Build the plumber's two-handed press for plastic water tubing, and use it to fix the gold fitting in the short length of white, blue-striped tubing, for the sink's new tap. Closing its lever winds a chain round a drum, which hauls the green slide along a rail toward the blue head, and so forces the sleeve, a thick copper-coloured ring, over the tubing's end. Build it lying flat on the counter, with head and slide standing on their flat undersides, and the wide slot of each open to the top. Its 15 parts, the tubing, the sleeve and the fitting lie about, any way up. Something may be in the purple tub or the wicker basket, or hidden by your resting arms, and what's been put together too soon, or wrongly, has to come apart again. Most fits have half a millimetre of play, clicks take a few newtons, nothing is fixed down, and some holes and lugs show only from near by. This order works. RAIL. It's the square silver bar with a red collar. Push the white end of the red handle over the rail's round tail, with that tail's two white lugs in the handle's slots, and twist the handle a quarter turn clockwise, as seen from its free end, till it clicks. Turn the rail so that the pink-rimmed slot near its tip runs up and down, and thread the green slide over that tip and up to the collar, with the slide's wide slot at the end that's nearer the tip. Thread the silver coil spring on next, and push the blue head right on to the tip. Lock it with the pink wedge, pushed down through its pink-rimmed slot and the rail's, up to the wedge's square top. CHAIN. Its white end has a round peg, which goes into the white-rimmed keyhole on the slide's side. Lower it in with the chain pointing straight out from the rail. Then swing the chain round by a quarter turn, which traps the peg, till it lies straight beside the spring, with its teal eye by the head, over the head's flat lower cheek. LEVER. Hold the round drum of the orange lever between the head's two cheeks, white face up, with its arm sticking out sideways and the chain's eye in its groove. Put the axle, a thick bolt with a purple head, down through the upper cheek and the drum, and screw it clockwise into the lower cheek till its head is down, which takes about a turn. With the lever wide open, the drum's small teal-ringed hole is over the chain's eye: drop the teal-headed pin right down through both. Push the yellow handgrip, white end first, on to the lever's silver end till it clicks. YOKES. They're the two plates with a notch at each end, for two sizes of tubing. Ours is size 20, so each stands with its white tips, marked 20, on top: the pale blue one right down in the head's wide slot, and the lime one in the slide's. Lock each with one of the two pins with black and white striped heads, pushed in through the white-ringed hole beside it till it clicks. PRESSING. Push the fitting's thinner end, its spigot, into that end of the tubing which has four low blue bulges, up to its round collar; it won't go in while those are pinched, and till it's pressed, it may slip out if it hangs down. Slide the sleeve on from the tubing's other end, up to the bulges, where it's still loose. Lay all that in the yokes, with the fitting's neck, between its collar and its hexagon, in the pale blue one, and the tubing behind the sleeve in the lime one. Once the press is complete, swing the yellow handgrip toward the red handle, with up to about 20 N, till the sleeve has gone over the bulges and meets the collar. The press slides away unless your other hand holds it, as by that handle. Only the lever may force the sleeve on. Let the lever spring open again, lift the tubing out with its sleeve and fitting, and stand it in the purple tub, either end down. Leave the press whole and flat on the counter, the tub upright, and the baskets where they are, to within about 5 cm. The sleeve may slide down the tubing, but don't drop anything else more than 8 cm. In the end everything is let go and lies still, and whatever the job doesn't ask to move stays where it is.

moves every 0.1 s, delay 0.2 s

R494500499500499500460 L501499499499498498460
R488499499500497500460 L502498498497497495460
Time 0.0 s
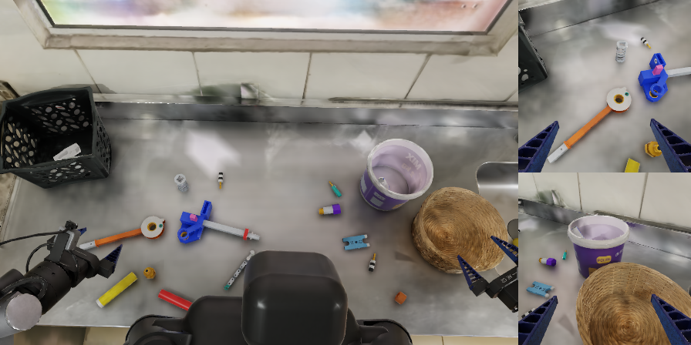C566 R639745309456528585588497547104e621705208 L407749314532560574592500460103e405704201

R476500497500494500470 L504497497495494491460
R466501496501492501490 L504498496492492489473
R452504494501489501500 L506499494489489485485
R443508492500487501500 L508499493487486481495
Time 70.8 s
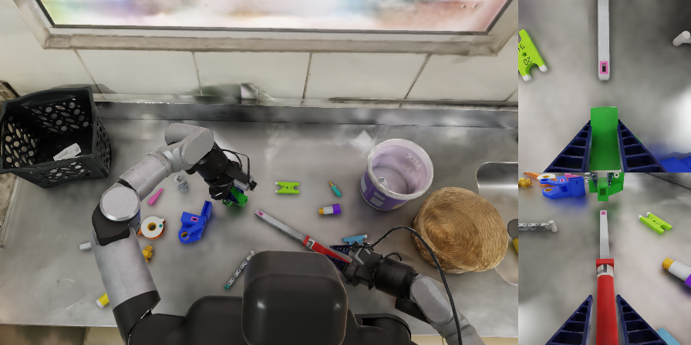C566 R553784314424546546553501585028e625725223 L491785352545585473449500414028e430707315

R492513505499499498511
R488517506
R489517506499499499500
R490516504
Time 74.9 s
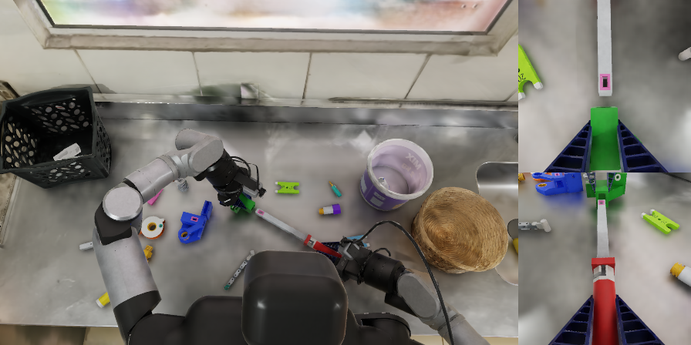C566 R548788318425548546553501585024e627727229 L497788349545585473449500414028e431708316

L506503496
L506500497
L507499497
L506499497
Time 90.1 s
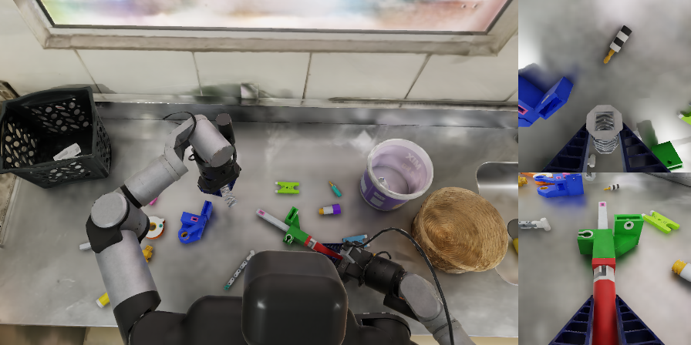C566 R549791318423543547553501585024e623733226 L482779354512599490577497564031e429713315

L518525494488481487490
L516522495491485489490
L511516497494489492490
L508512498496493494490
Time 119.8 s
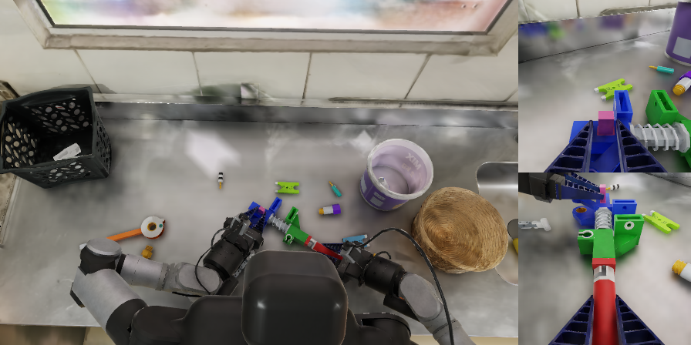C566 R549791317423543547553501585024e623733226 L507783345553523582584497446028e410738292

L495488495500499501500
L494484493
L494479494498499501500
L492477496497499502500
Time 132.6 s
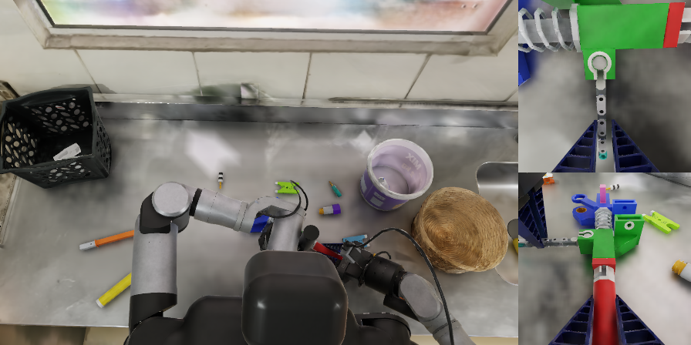C566 R549791317423543547553501585024e623733226 L518791309501600502585500447017e456709320

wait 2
L499499501500499500482
L499499500500499500482
L500500500500500500492
L500500500500500500492
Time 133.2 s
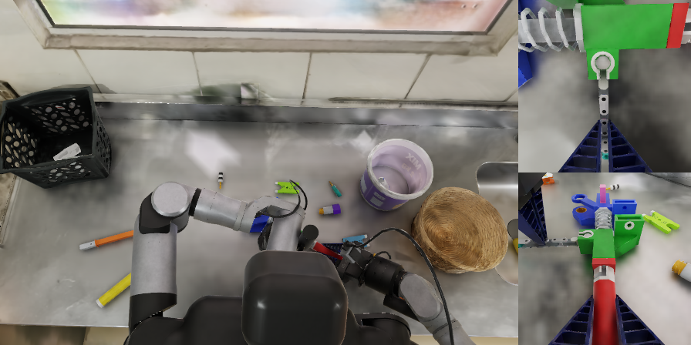C566 R549791317423543547553501585024e623733226 L517791310501600502585500447009e456708320

L500500500500500500492
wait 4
L498500501500504500492
L497500502500507500492
L494500505500513500492
L491500508500519500492
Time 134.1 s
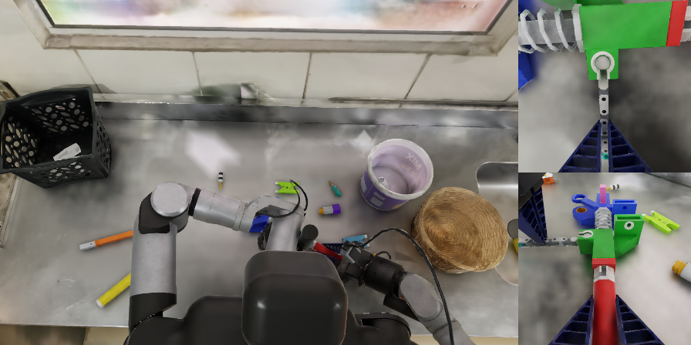C566 R549791317423543547553501585024e623733226 L517791310501600502582500443009e455708320

L490500510500521500492
L491500510500522499492
L492500511500523499492
L492499512500523500492
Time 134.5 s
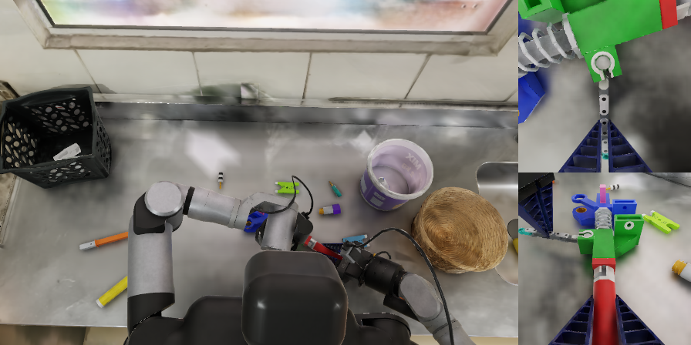C566 R549791317423543547553501585024e623733226 L513791314501600502560500420009e452707320

L492499513500523500492
L493499514500523500492
L495499515500522500492
L496499515500522500492e496504499
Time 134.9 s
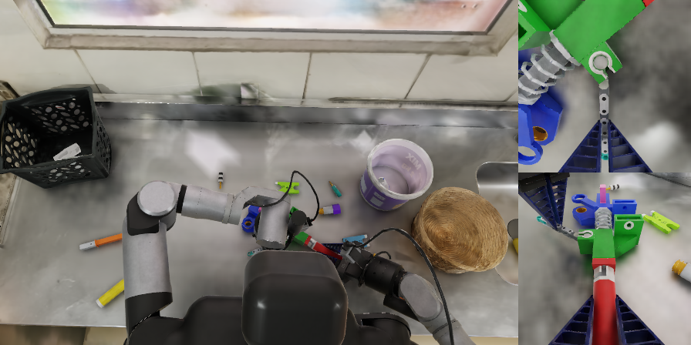C566 R549791317423543547553501585024e623733226 L510791318502600501532500405009e449707319

L497499515500522500492e497505499
L498499515500521500492
L499499514500519500492
L500499513500517500492
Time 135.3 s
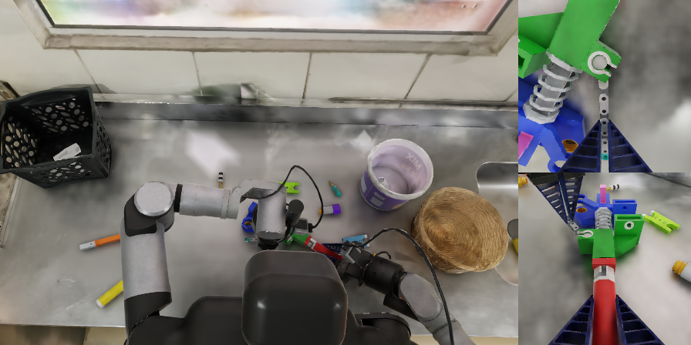C566 R549791317423543547553501585024e623733226 L509791325502600500494500400009e448708319

L501499512500516500492
L502499512501515500492
L503499511501514500492
L503499511501514500492
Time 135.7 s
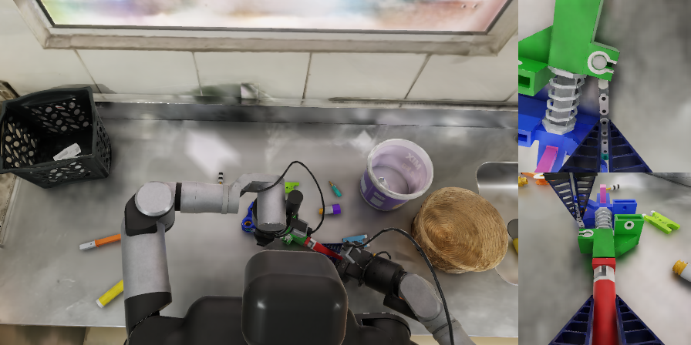C566 R549791317423543547552501585024e623733226 L510791329502600499470499405009e448708319

L503499509500510500492
L502499506500506500492
L501499505501503500492
L501499504
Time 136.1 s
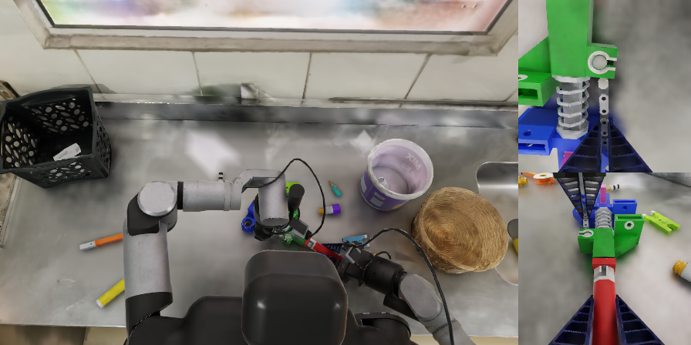C566 R549791317423543547553501585024e623733226 L511791331502600498455499410009e449708319

L501499503
L501499503
L501499503
hold
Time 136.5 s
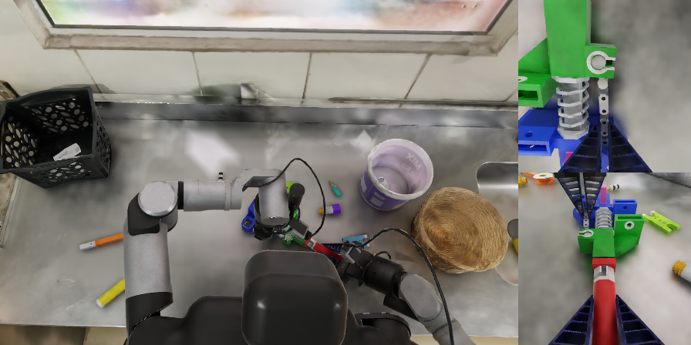C566 R549791317423543547553501585024e623733226 L511790332502600499455500411009e450708319

hold
hold
L500500500500500500514
L500500500500500500506
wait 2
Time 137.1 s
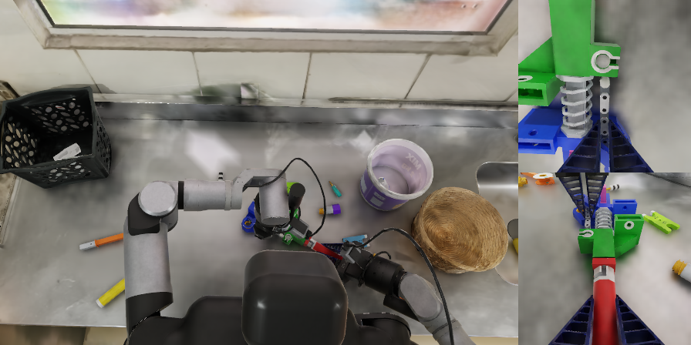C566 R549791317423543547553501585024e623733226 L511790332502600499455500411017e450707319

hold
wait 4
L500498500
L500495500
L499488501
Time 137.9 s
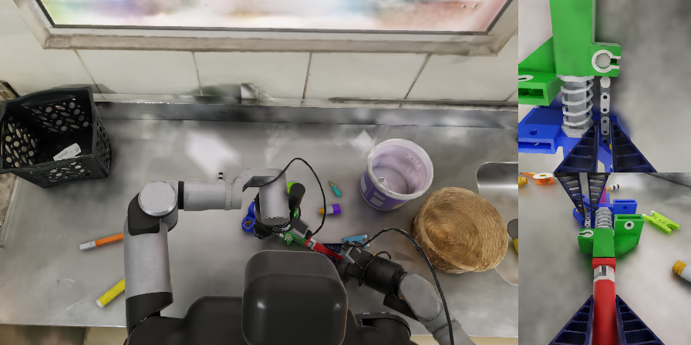C566 R549791317423543547553501585024e623733226 L511790332502600499455500411014e450707319

L499483501
L494474504501499500500
L489468506501498501500
L480462510502495501500
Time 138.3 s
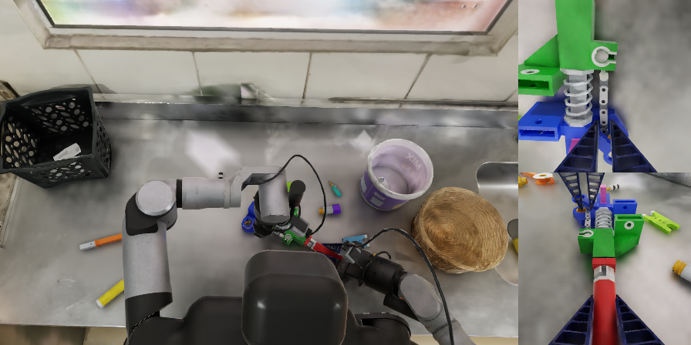C566 R549791317423543547553501585024e623733226 L510784332502600498455499411014e448703319

L473460512502494502500
L460460515502492503500
L453461516502491503500
L445467515502488504500
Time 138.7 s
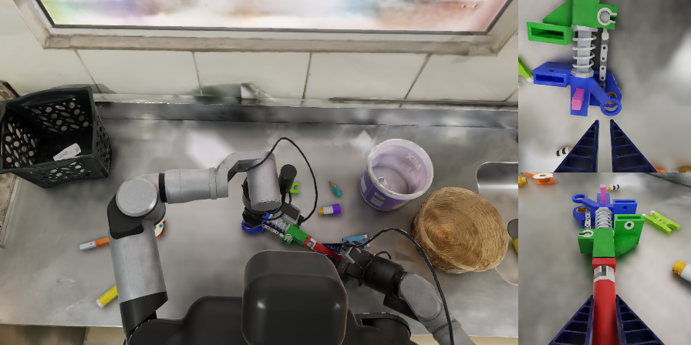C566 R549791317423543547553501585024e623733226 L498768337498600500463500407014e440695317

L442472512502488504500
L437480507501487504500
L436486504501487504500
L435496498500487505500e464489474
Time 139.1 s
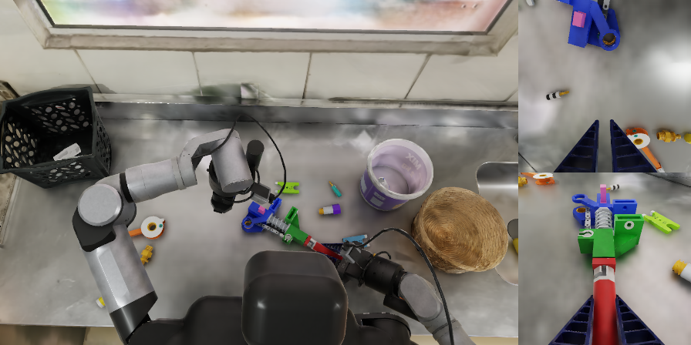C566 R549791317423543547553501585024e623733226 L477758342493600502478500402014e427689312

L434503494500486505500e465491472
L435512490500486504500
L437519486500487504500
L441528481499487504500
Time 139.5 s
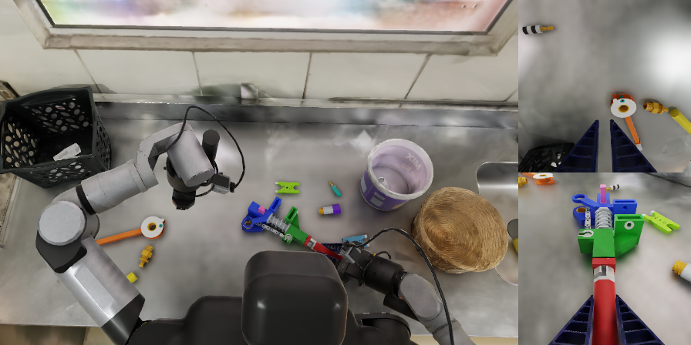C566 R549791317423543547553501585024e623733226 L447757342486599501500501400014e411686301

L445532479499487504500
L451538477499488503500
L457540477499489502500
L467537480498492502500
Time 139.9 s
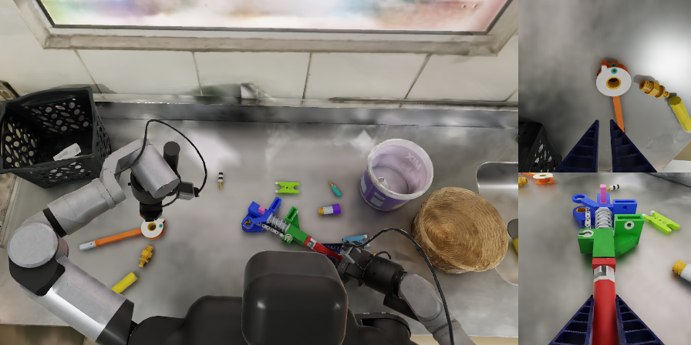C566 R549791317423543547553501585024e623733226 L426768336481598498516501401014e401688291

L474532484498494502500
L484523489499496501500
L489516492500497501500
L495508497
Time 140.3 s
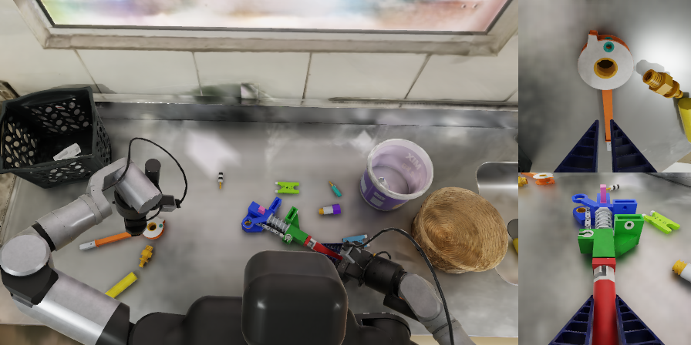C566 R549791317423543547553501585024e623733226 L413782329479598494527500404014e396691285

L498503498
hold
hold
L499504500500499500523
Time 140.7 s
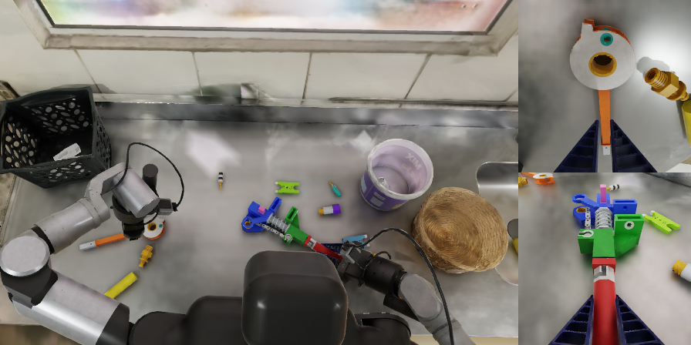C566 R549791317423543547553501585024e623733226 L412784328479598494528500404014e395691285

L499508499500499500523
L498516499500500500514
L498522499
L497522498
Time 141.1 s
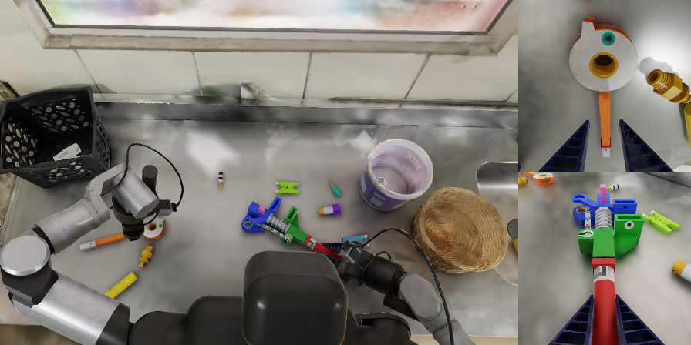C566 R549791317423543547553501585024e623733226 L411787328479598494529501404036e395692285

L498520498
L499513499
L499508499
L500503500
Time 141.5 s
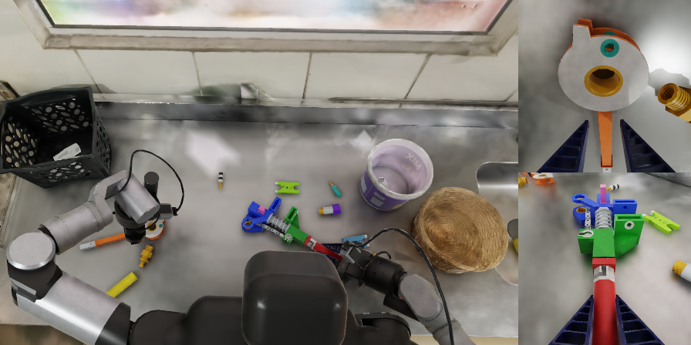C566 R549791317423543547553501585024e623733226 L410795328479598494529501404037e395695286

hold
hold
hold
L501501500499500499463
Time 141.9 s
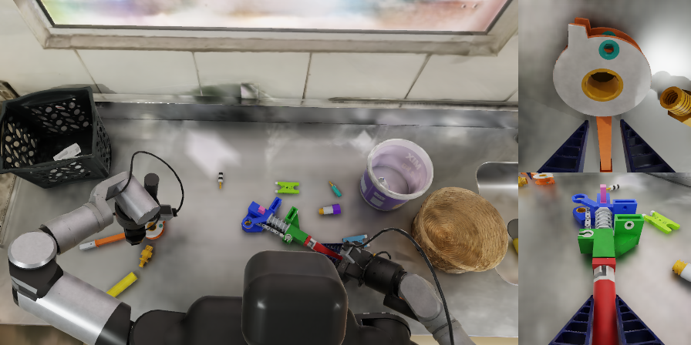C566 R549791317423543547553501585024e623733226 L410796328479598494529501404037e395695286

L500500500499500499463
L500500501500500500476
L500500500500500500487
L500500500500500500487
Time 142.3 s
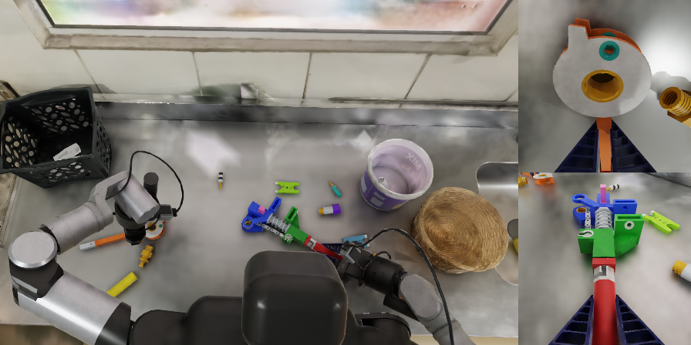C566 R549791317423543547553501585024e623733226 L410796328479598494529500404014e395695286

L500500500500500500487
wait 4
L500497500
L500494500
L502487500500499500490
L503481500
L511478499501495500490
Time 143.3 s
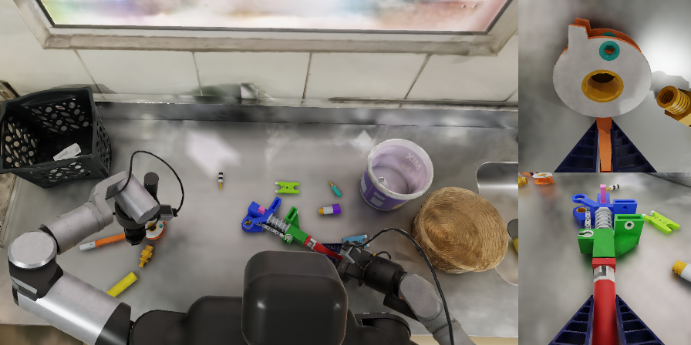C566 R549791317423543547553501585024e623733226 L410794327479598493530499404014e395695286

L518477497501492500490
L529478496501489500490
L536481494500486500490
L545487491500483500490
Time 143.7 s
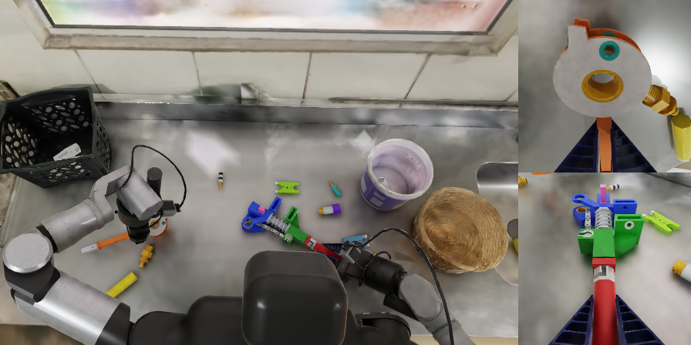C566 R549791317423543547553501585024e623733226 L417785325480598491541500409014e397693288

L549491490501481501490
L552495489500481500490
L552497489500480500490e518512524
L552501488500480500490e520514524
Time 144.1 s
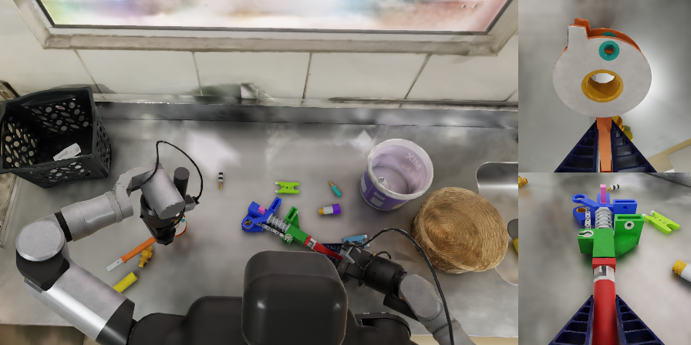C566 R549791317423543547553501585024e623733226 L437782320483598485566500424014e403694295

L553504487500480500490
L553507487500479500490
L555509488500479499490
L553513488500479500490
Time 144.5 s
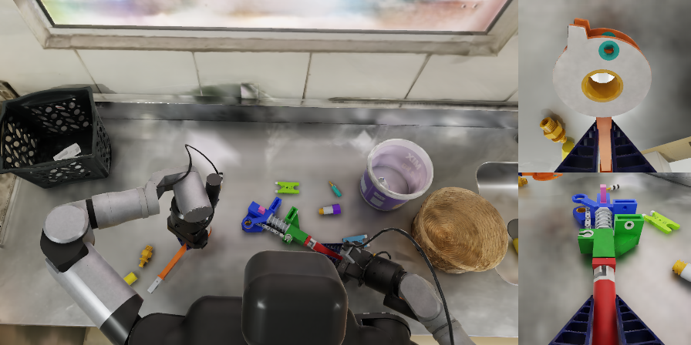C566 R549791317423543547553501585024e623733226 L456783314487597481584501446014e411698304

L551515489500480500490
L542514491500484500490
L534513492500487500490
L522510495500491500490e512515506
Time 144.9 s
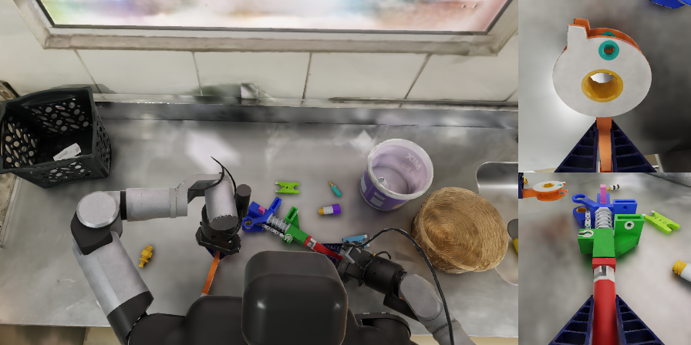C566 R549791317423543547553501585024e623733226 L479789308494597478597500476014e422705312

L515508496500494500490e507514503
L507504499500496500490
L503501500
hold
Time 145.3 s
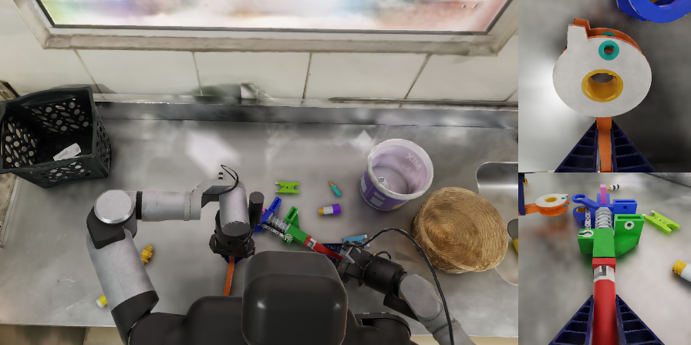C566 R549791317423543547553501585024e623733226 L486792306496597477599500486014e427709314

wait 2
L501499503
L502499504
L503500505501501500490
L504500506
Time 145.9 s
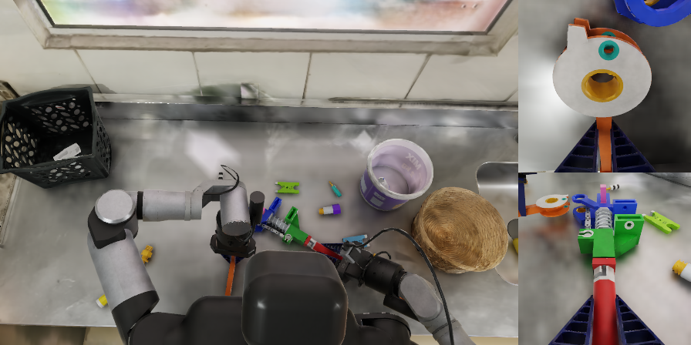C566 R549791317423543547553501585024e623733226 L486792307497597478599500487014e428709314

L503499506
L503499506
L503499505
L503499505
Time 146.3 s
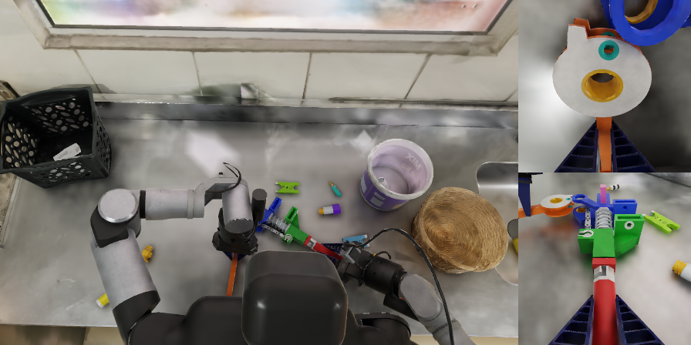C566 R549791317423543547553501585024e623733226 L488793309497598478599500486014e429709315

L502499504
L502499503
L501499502
hold
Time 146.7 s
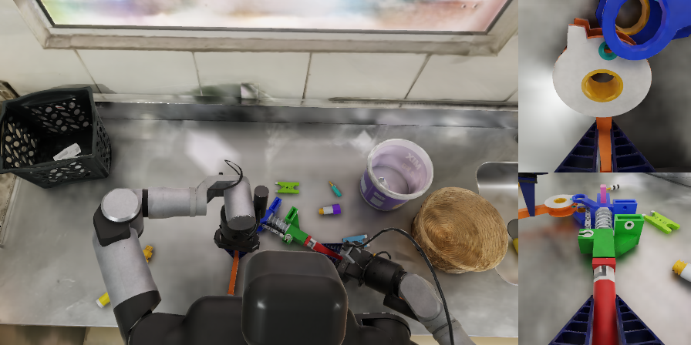C566 R549791317423543547553501585024e623733226 L489793311497598478599500486014e430709315

hold
hold
L501499502
L503499505
L505499508
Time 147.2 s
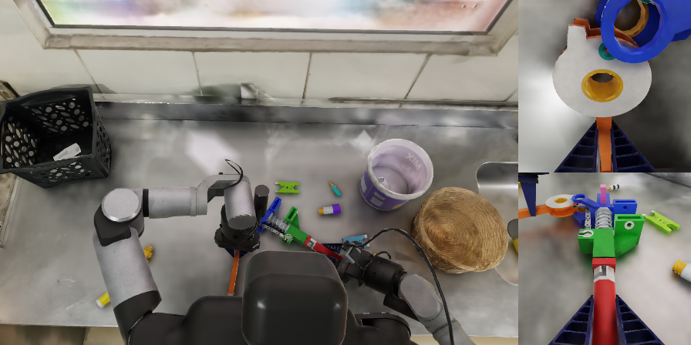C566 R549791317423543547553501585024e623733226 L489792311496598478599500486014e431710316

L506499511
L507499512499501499490
L507499512
L506500511
